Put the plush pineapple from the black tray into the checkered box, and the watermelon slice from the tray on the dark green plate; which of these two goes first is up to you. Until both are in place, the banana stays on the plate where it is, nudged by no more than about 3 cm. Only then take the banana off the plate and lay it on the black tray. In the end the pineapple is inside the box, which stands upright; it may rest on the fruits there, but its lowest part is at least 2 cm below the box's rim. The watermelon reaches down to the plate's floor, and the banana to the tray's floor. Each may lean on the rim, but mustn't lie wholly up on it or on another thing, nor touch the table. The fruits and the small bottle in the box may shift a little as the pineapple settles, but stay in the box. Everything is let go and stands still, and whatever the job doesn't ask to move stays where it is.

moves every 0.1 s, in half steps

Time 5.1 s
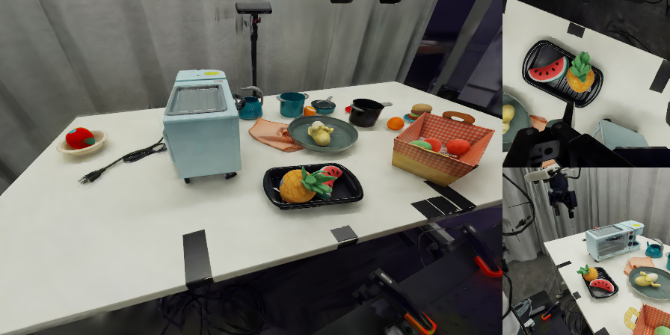C538 R532504319497600500419498442088e615437230

R502530508
R502558516
R502568518
R502582524500502500500
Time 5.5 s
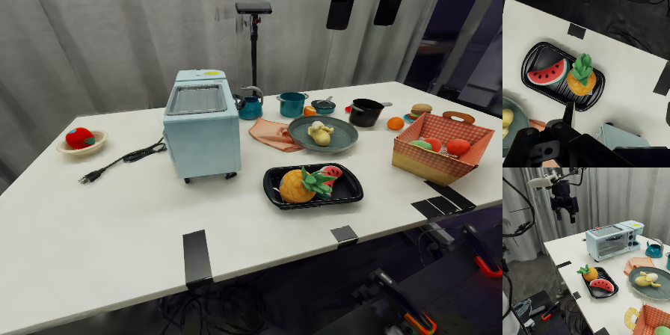C538 R532510319498600500418498442088e614437231

R502586526
R503588530
R503592532
R506594534504500499500
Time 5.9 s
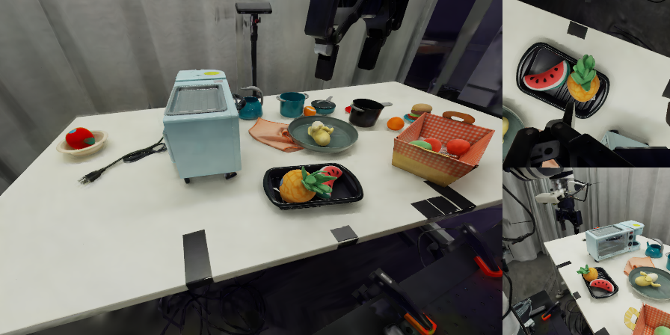C538 R532524322498600499417498444088e612436235

R508592533
R508592535
R509592537503500497500
R509590537
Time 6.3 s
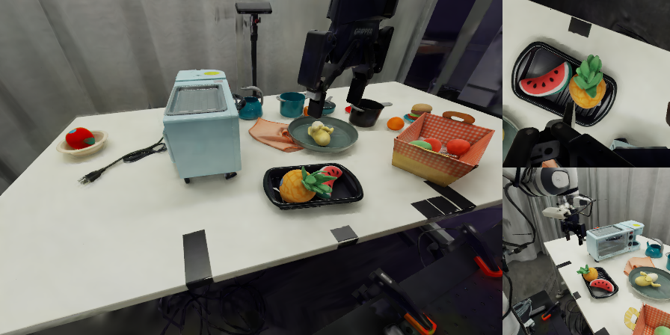C538 R533538326498600499417498445088e608434240

R507594537
R507594537
R506588536
R505566530
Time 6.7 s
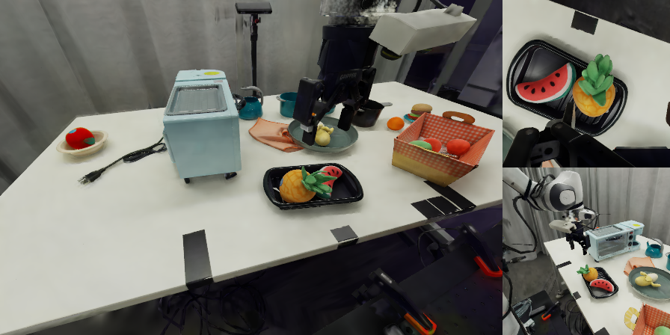C538 R533551329499600499416498446088e603433248

R504554526504498499500
R504544524
R505540523
R505536521
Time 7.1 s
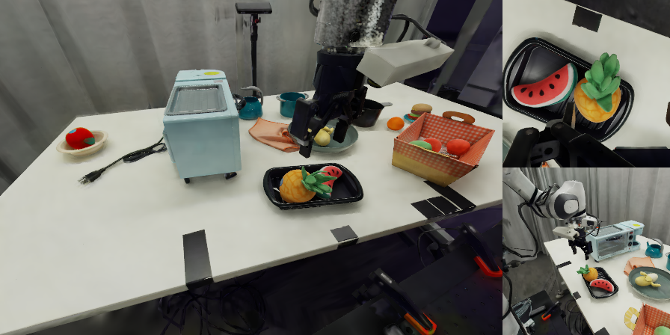C538 R533558331499600498416498446088e600433253

R505530519
R504526518
R504522518
R506520517
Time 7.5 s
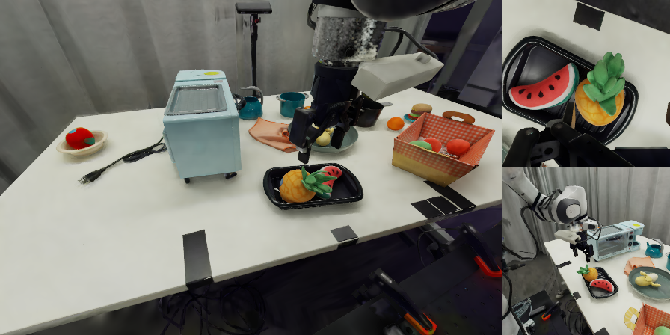C538 R533562332499600498416498446088e599433256

R506520517
R506518515504498499500
R505514513
R505508513
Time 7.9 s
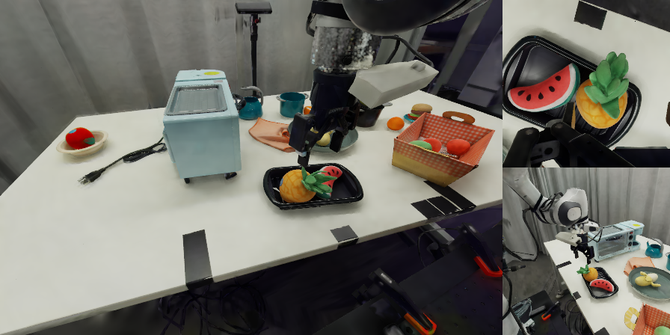C538 R534564333499600498416499446088e598433258

R505504511
R503500512
R503500512
R503500512
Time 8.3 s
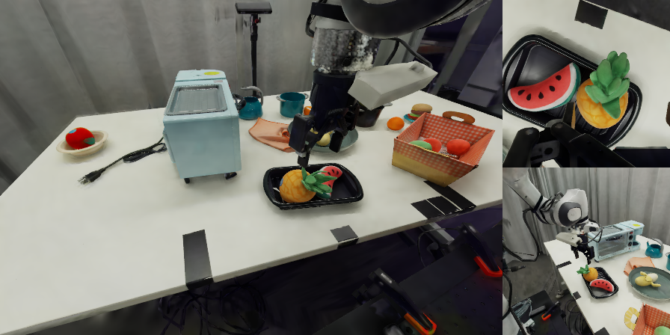C538 R534565333499600499416499446088e597433258

R504500509
R503500505
hold
hold
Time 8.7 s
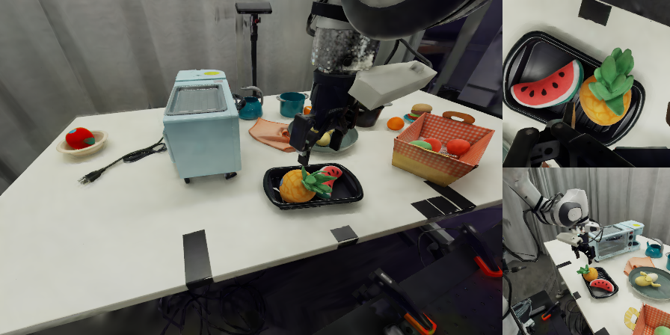C538 R534565334500600500416500445088e597433258

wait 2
R499528502
R495556505
R495584505498498499500
R497600503
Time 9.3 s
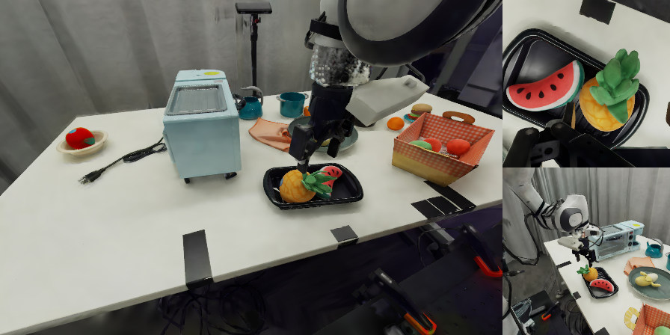C538 R534571335500600501418500443088e595434262

R497590503
R494574501
R496540501500504500460
R498512499500504500460
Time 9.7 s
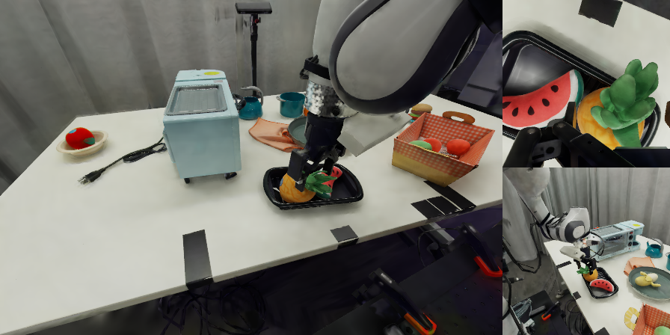C538 R534582334500600500418500443081e590436271

R498496500500504500460
R500490500500504500460
R500488500500504500460
R500488500500504500460
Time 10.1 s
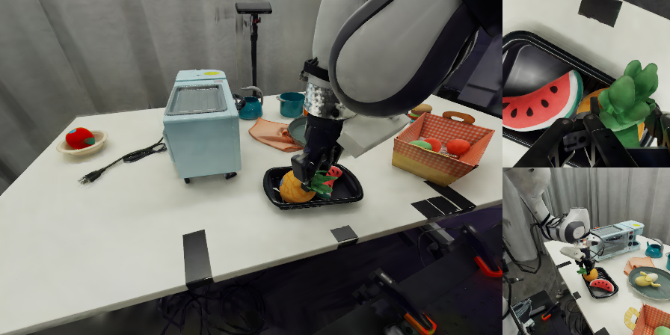C538 R534582334500600500418500443041e590436272

R500488500500504500460
R500490500500504500462
R500458498500504500463
R500426498500504500463
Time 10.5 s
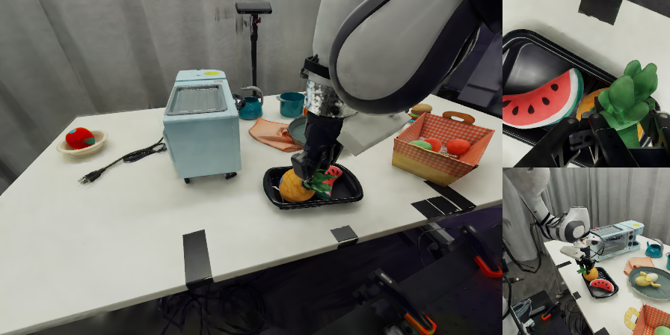C538 R534580335500600500418500443037e591435270

R501382496500496498490
R503348495500488498490
R522334497498472500490
R541334501499462502490
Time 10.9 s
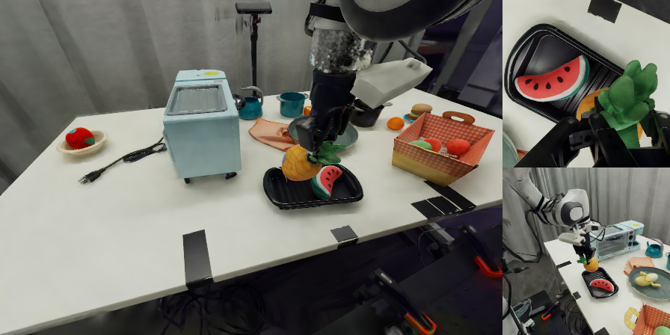C538 R535561336502600501421502438037e598433257

R565374505497460503490
R580414510495462503490
R587448512495464503490
R567474507492472502490
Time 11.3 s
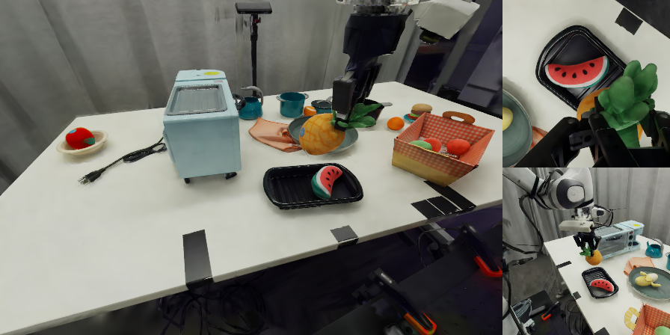C538 R546547340501600502433502426037e605433246

R572490508494472501490
R578498510496470501490
R590500518496466501490
R579500514498472499490
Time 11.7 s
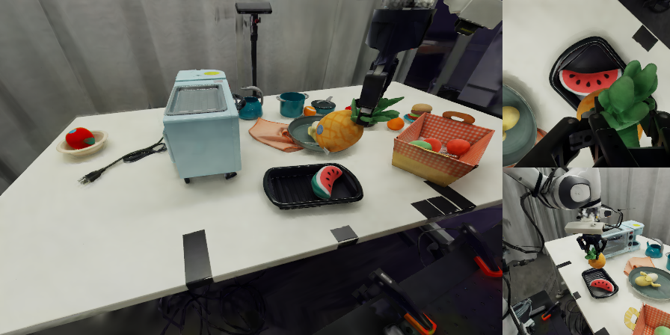C538 R555546342500600501441501419037e608434244

R582498516498472499490
R584498515498470499490
R592498517498466500490
R579498514498472500490
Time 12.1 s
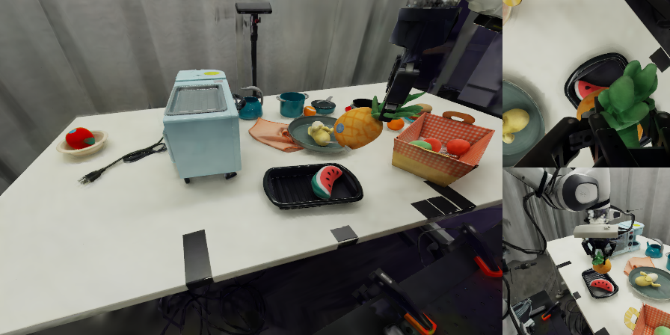C538 R569546346500600501453501412037e610434243

R581498514498472500490
R584498515498470500490
R592498517498466499490
R577498515498472499490
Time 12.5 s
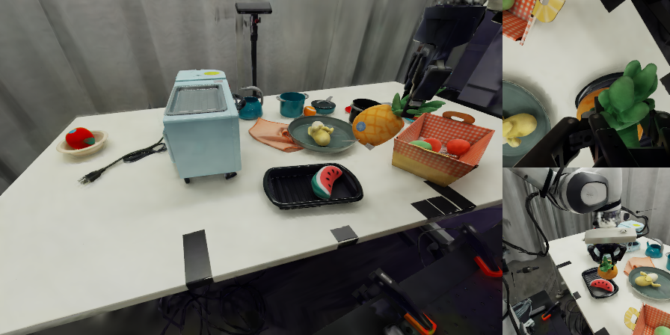C538 R581546350500600501465501406037e612434243

R579498514498472500490
R582498516498470500490
R591498522498466500490
R576496519498472500490
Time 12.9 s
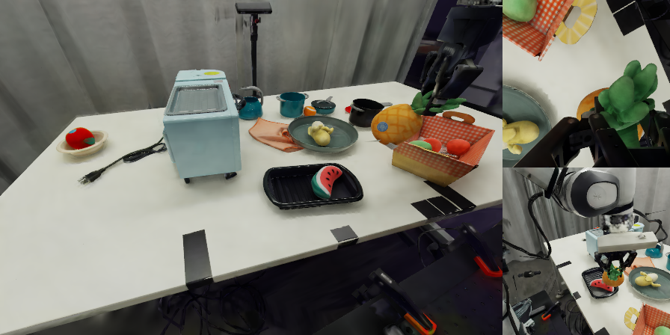C538 R592547352500600501477501403037e614434243

R579496523498472500490
R581496528498470499490
R592496532498466499490
R579498529496472499490
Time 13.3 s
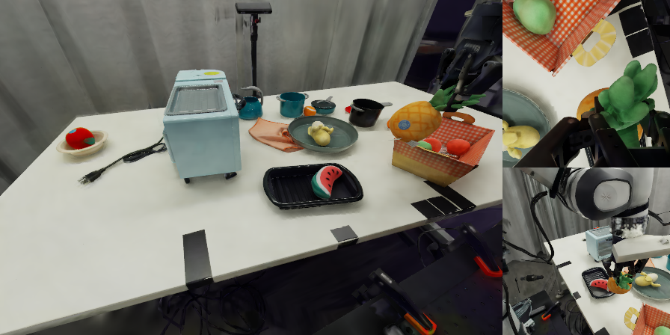C538 R604546355499600502489502401037e615434243

R581500530496472499490
R586502533495470497490
R595504535495468497490
R582504532495474497490
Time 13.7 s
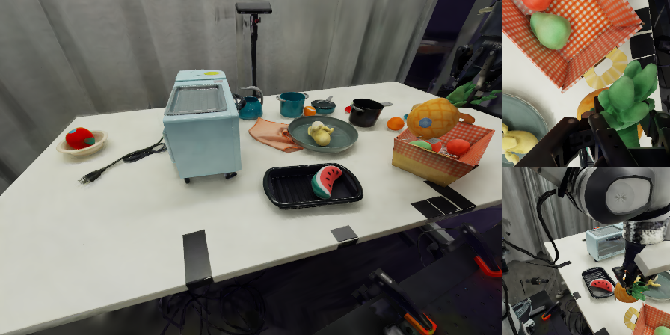C538 R613546358499600502500502400037e616434245

R585508531495472497490
R588510535495470497490
R595512535495468497490
R584512534495472497490
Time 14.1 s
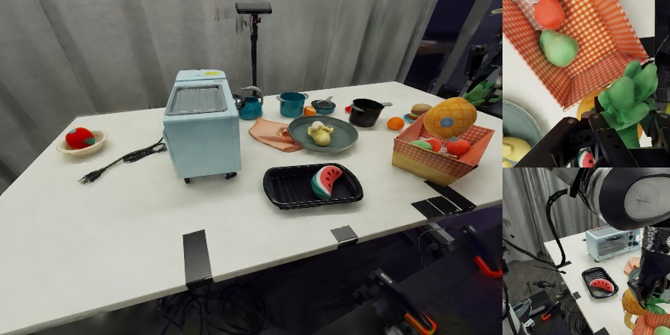C538 R626546361499600501514502401037e617434250

R575516532495476497490
R563518531497478497490
R554520528498480499490
R548518528498482499490
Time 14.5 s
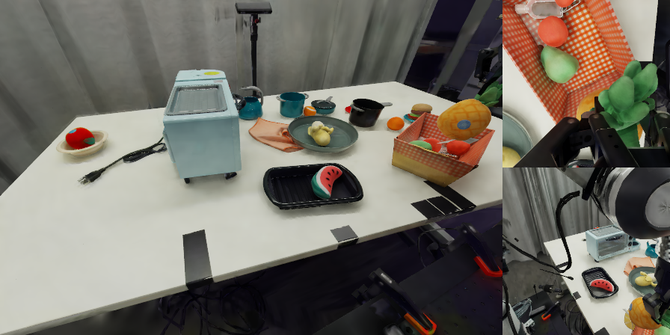C538 R635548363500600500523500403037e616434255

R539516528500484500490
R531514528500488500490
R525514527500490502490
R522512526500490502490
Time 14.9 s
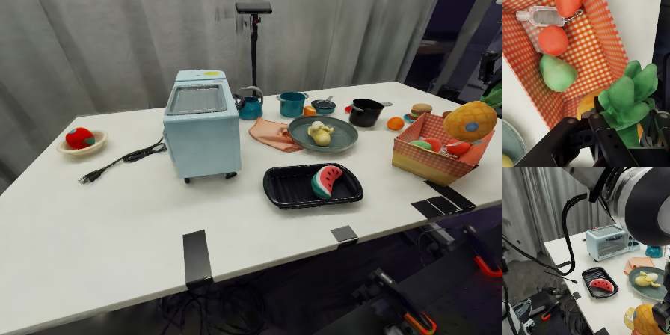C538 R639549364501600499528499404037e616434258

R522512526500490502490
R524512525500490502490
R518510525500492502490
R513508522
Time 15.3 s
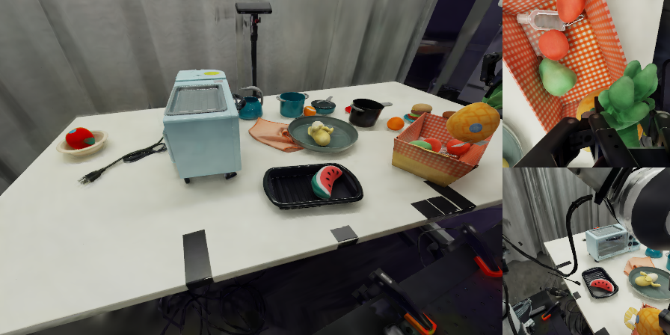C538 R642550365501600499531499405037e616434260

R509508521
R505506519
R504506518
R504504518
